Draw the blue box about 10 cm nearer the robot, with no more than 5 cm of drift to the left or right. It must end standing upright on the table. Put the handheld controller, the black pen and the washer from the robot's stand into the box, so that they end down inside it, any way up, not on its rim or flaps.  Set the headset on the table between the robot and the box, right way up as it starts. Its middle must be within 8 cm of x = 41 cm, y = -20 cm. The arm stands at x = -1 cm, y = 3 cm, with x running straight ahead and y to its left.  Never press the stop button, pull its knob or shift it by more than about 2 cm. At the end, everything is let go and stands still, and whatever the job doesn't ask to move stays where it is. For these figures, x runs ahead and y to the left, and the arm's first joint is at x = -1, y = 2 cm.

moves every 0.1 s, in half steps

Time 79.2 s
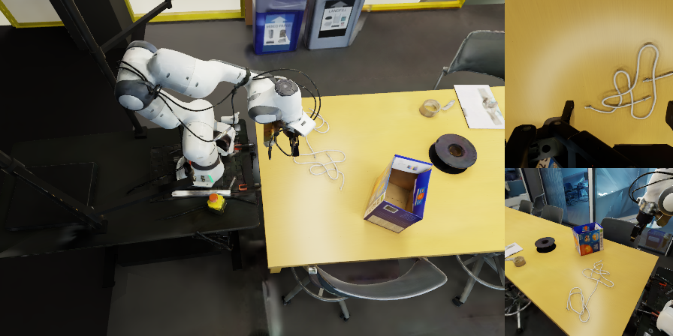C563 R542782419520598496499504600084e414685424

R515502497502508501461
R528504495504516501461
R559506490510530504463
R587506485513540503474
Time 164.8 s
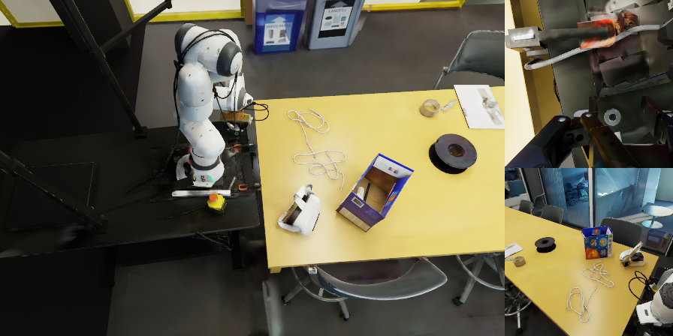C563 R476850479498597474400500509043e464683447

R503506527507502501500
R501506517
R501504508
hold
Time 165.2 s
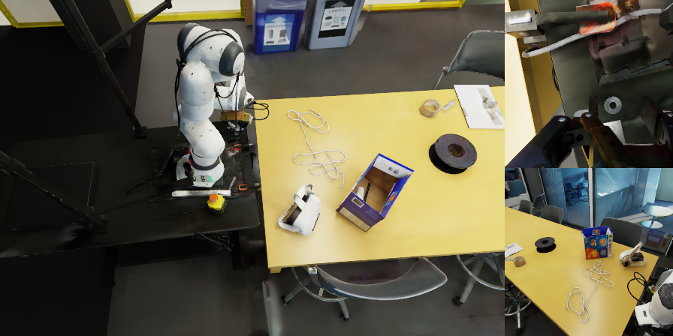C563 R477850482497597477400500510043e466684448

hold
hold
hold
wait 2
R500502497500500497488
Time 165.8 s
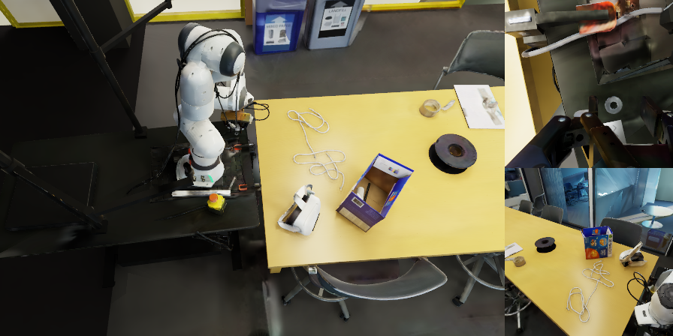C563 R477851483497597477401499510042e467684449

R500506497500500497488
R500510497500500500490
R497514497
R497516497
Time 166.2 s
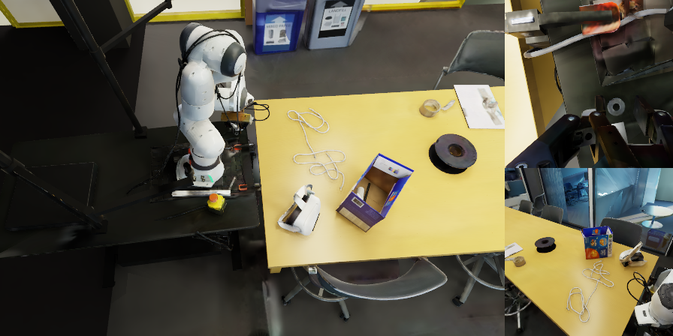C563 R477851482498597478400500509031e468684449

R497516500
R497516500
R497514503
R496514505
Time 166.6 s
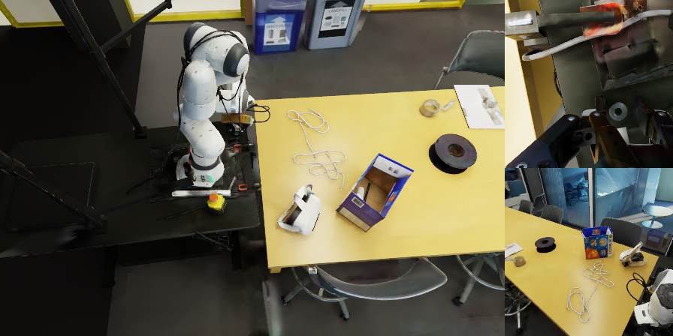C563 R478853481497597478400499510031e470685450

R496512505
R495510506
R496510505
R496508505
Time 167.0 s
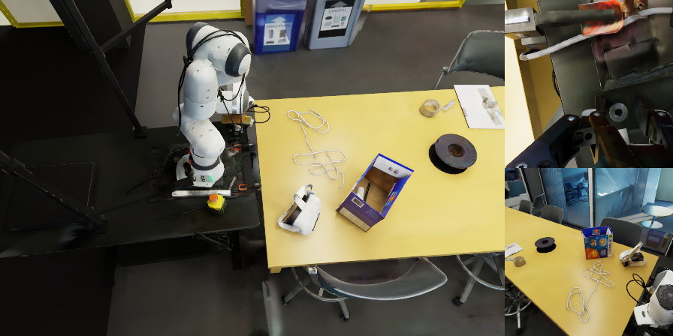C563 R477854481497597478400499510031e472686451

R496508505
R496508505
R496508505
R499506504
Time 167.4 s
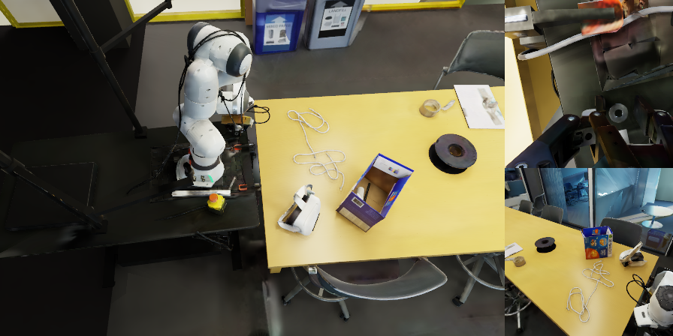C563 R477855481497597478400499510031e472687452

R499506504
R499506504
R497506503
R496506505
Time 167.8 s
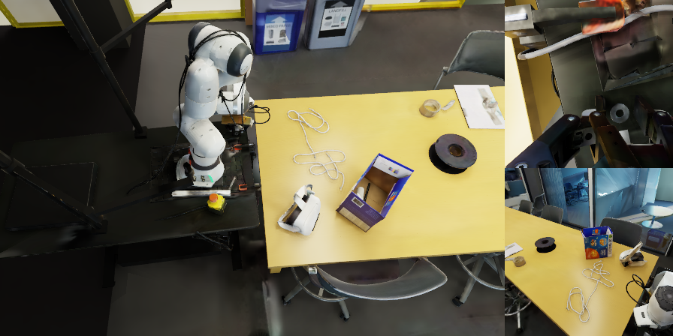C563 R477856482497597478400499510031e473687453

R497504503
R497504503
R499504502
R500500500
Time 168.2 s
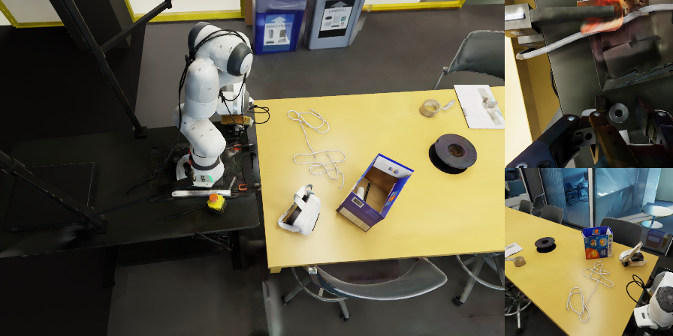C563 R477856482497597478401500510031e473687453

hold
R500498500
R498496499
R498494499
R498492499
R498490499
R498490499
R498490499500500500470
R498490499500500500470
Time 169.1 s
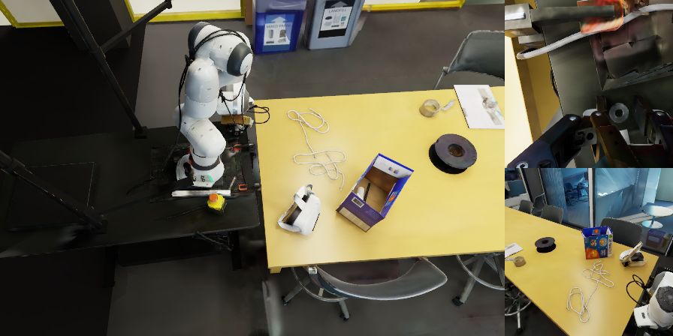C563 R477856482497597478401500510029e473687453

R497492497500500500472
R497492495500500500482
R501492493500498500483
R502494491500498500483
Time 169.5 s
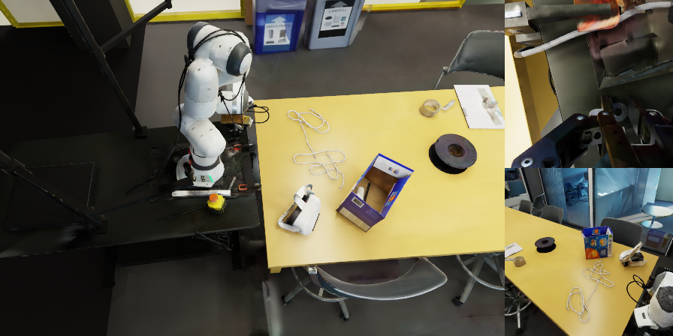C563 R477855482497598478401499510018e472687453

R504494493
R502496494
hold
hold
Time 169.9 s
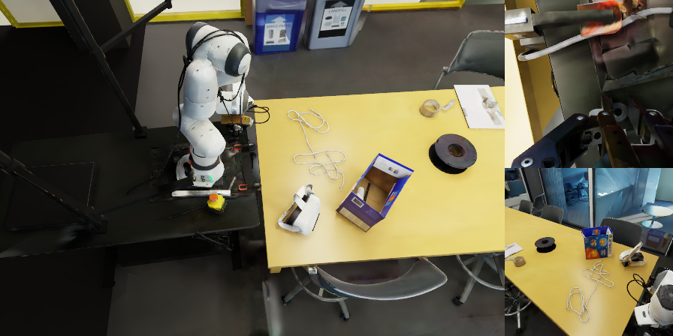C563 R477854481497598478400499510018e471686452

hold
R500506500
R500506500
R498510499
R500500500
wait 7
R502484501
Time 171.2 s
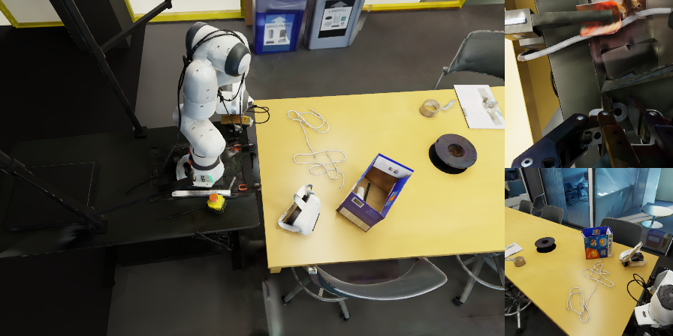C563 R477854481497598478400499510018e470686451

R503466503
R510434506
R516406506
R537386500501504493490
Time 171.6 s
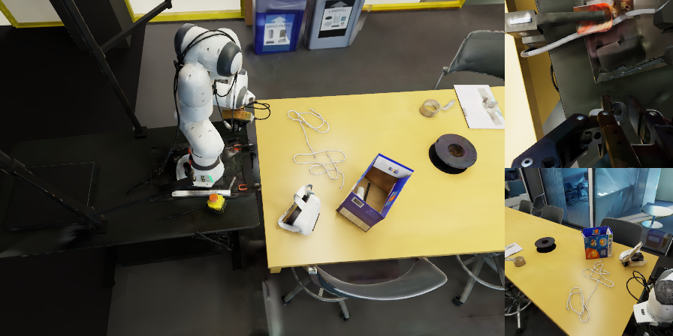C563 R477847483493597477401496512018e462682445

R555372492501508490490
R588372481501518490490
R612374475501528493490
R634380471502536494490
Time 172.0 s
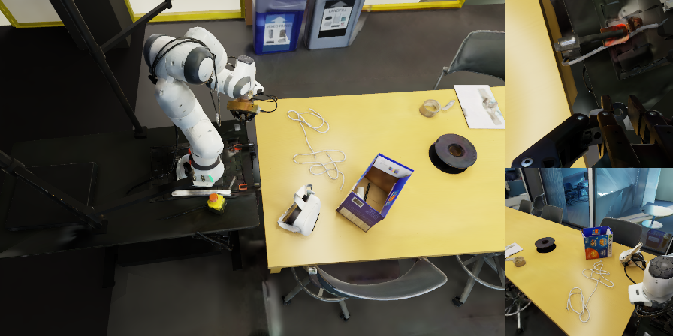C563 R486831481495597477402500519018e443678433

R644386471503540497490
R649396468503544500490
R652406465502544501490
R647422461500550503490
